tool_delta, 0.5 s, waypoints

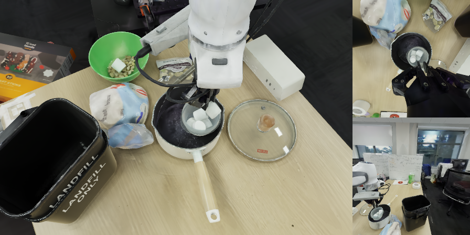R 67 504 293, 2 100 -2, 72 0 69, 18. Camera 632, 0 89 45, 100 0 0

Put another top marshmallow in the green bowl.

R512504491500504501501
